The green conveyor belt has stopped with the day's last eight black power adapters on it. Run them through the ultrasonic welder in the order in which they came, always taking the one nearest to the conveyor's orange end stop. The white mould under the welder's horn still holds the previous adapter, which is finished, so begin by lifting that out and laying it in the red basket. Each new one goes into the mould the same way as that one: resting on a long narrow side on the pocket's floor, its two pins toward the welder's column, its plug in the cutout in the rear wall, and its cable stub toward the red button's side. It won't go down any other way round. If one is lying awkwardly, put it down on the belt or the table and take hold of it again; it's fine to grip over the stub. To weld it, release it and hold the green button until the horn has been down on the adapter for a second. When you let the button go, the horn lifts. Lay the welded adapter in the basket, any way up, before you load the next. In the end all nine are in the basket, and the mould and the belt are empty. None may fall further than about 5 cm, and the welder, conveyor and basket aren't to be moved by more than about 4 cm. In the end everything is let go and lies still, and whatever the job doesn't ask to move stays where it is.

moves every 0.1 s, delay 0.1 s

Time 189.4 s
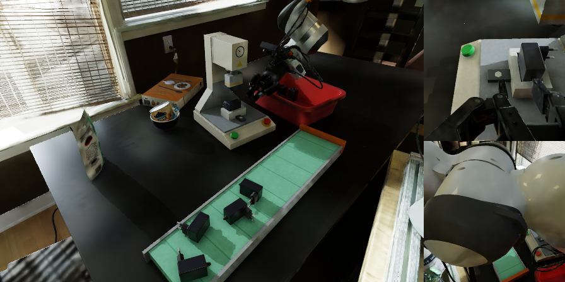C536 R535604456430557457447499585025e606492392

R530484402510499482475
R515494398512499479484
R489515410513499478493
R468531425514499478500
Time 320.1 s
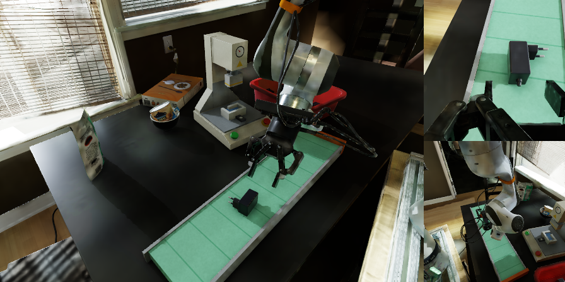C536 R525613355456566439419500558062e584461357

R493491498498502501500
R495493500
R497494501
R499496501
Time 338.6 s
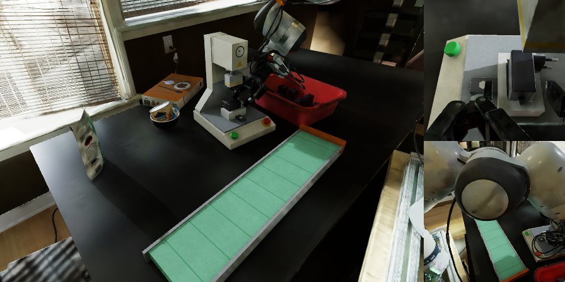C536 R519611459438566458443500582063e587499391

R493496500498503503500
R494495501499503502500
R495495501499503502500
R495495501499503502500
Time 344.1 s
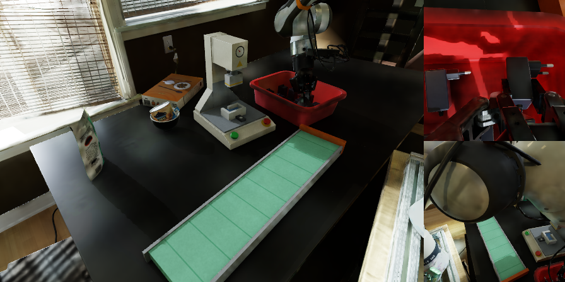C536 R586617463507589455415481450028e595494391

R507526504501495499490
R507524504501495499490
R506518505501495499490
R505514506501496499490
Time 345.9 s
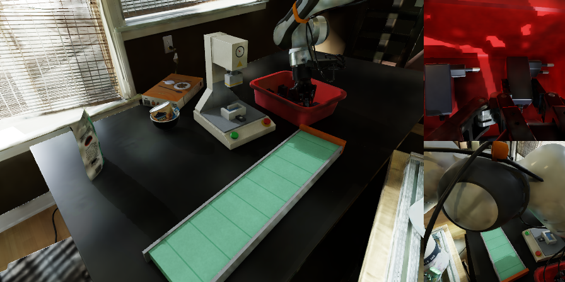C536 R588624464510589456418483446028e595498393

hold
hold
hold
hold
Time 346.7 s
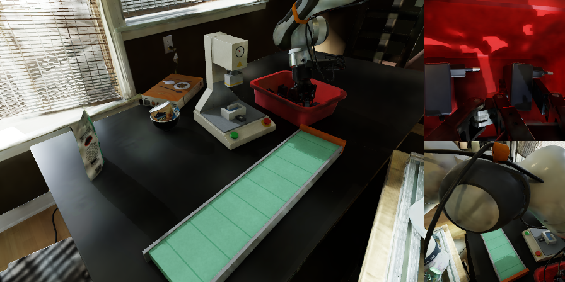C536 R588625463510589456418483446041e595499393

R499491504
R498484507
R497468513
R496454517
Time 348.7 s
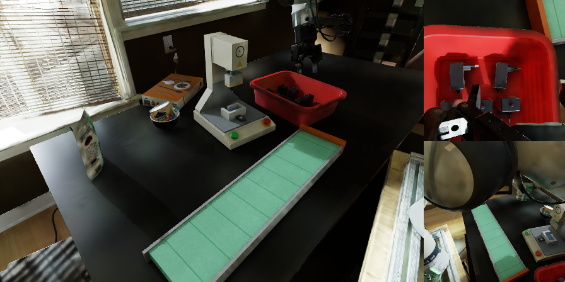C536 R587590469509589456418482446088e597487388

hold
R499503501
R499502502
R498502503
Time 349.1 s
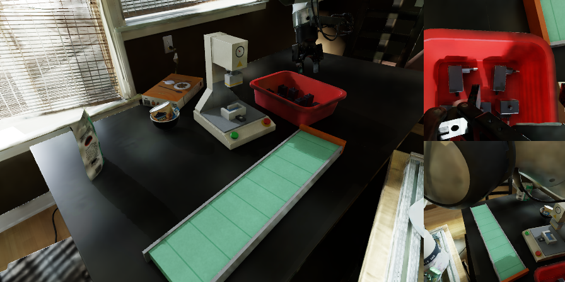C536 R587590468509589455418482446088e597486388

R498502503
R498502503
R498502503
R499502503
R499502503
R499501503
R500501502
R500501502
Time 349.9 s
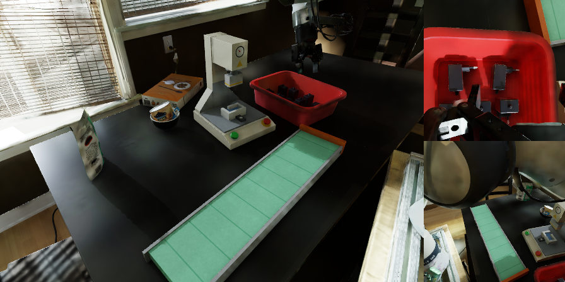C536 R586590469509589456417482447088e597486388

R500501502
hold
hold
hold
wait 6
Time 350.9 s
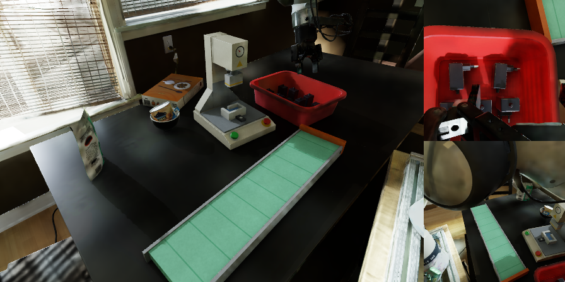C536 R586590469509589456417483446088e597487388

hold
hold
hold
hold
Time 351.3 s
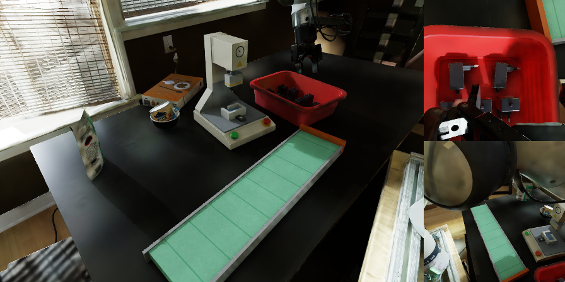C536 R586590469509589456417483446088e597487388

done
